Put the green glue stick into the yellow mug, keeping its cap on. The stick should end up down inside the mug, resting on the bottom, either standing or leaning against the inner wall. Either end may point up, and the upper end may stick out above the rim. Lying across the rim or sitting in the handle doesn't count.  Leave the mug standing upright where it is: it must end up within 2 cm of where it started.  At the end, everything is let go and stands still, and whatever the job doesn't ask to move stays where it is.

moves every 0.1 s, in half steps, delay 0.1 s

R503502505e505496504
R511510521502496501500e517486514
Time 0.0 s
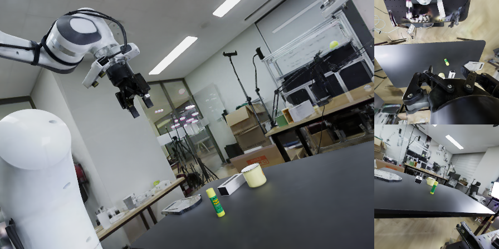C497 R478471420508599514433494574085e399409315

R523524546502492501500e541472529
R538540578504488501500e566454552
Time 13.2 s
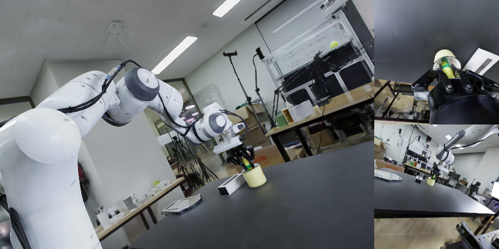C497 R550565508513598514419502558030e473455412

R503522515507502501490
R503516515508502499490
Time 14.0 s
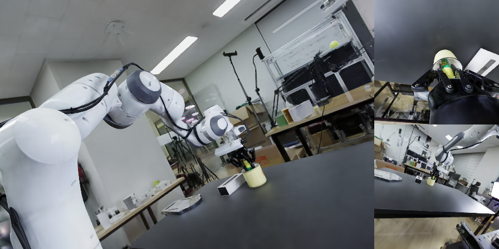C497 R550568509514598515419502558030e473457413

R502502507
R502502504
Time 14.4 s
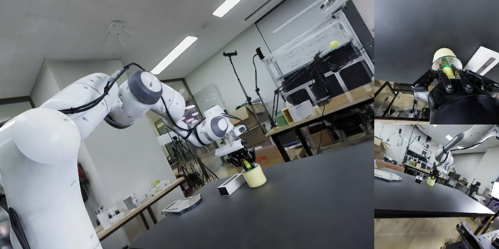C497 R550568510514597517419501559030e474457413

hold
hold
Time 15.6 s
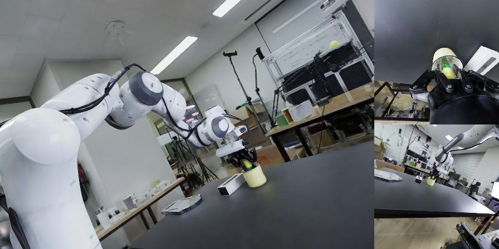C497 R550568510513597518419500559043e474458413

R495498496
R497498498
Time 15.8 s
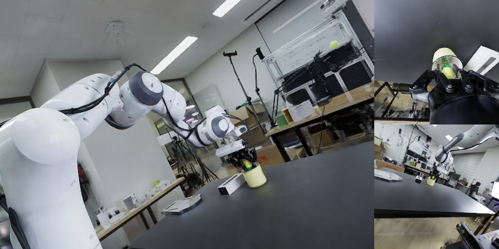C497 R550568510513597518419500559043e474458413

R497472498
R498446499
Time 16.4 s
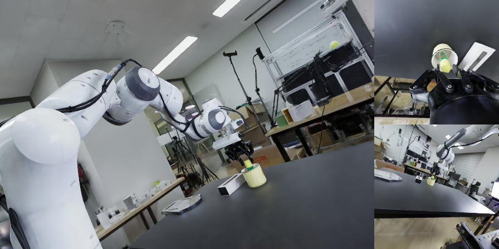C497 R551556512512597519419499558043e473453411

R492414478
R493458474
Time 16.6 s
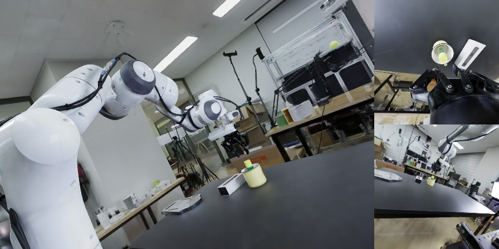C497 R551546513512597520419498558043e473448410

R494492472
R495506473
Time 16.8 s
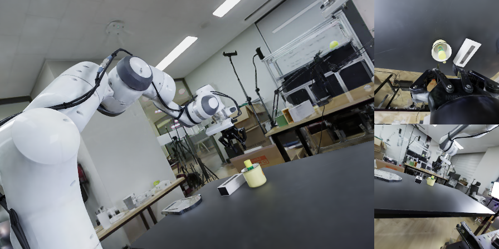C497 R551542513512597520419498558043e472446409

R497506478
R499500482
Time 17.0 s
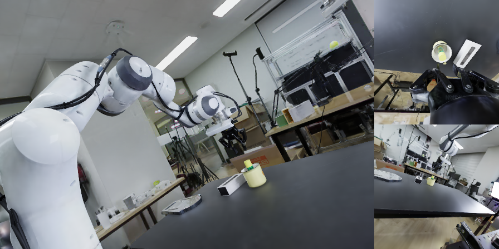C497 R550543512511598519419498558043e472446409

R500494487
R499494494
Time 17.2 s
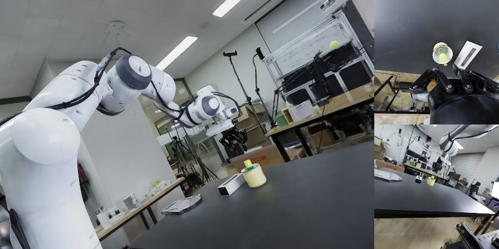C497 R550544510511598518419498559043e472445409

R498496499
hold
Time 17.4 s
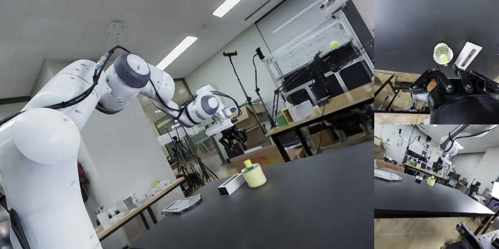C497 R550543509512598517419499558043e471444408

R502502504
R502504504
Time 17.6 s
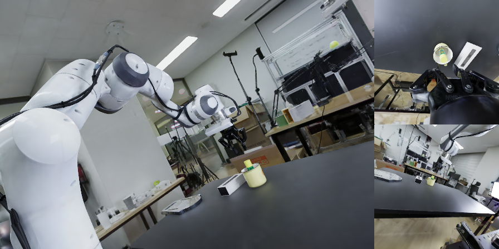C497 R550543509512598517419500558043e471443408

R505502504
R505502504
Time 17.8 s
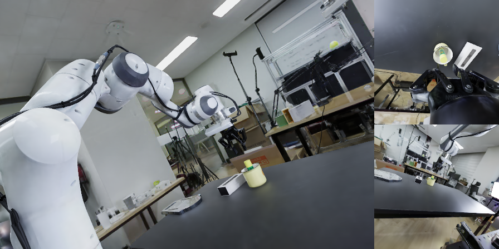C497 R550543509512598517419500558043e471443408

R503502502
R502502504
R502502504
R502502504
R502502504
R502502504
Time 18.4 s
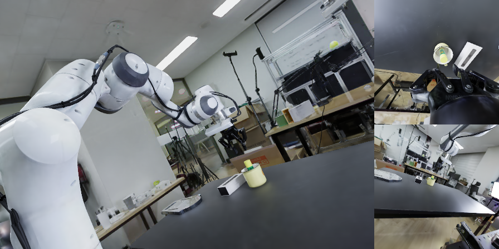C497 R550543509513598517419500558043e471443408

R502502504
R502502504
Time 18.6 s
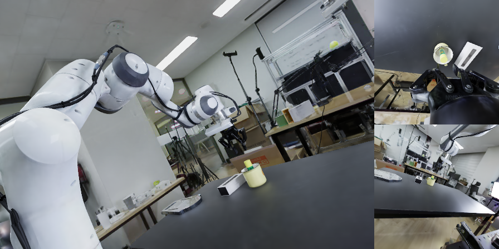C497 R550543509513598517419500559043e471443408

R502502504
R502502504
R502502504
R502502504
R502500504
hold
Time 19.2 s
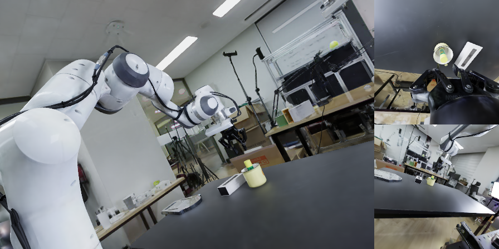C497 R550543510513598517419500559043e471443408

hold
hold
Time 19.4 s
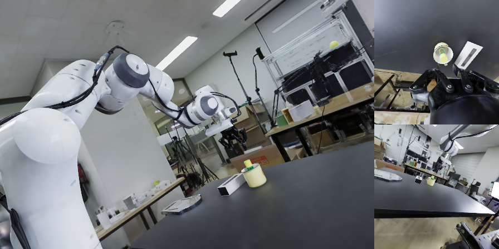C497 R550543510513598518419500559043e471444409

hold
hold
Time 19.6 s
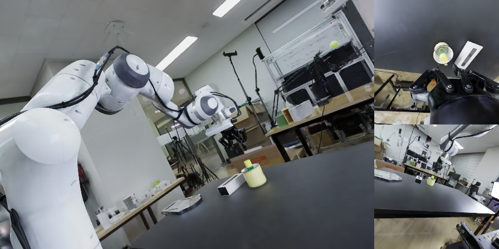C497 R550543510513598518419500559043e471444409

hold
hold
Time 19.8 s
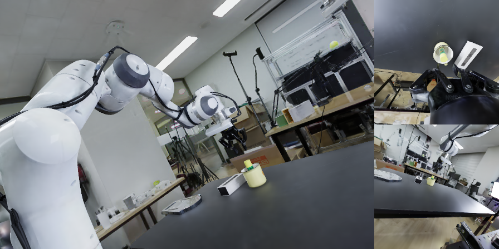C497 R550543510513598518419500559043e471444409

hold
hold
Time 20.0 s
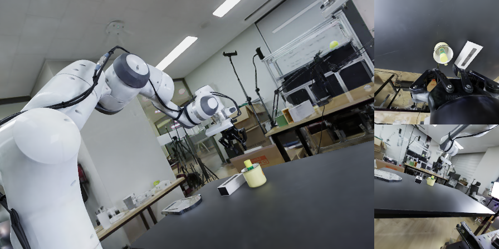C497 R550543510513598518419500559043e471444409

done
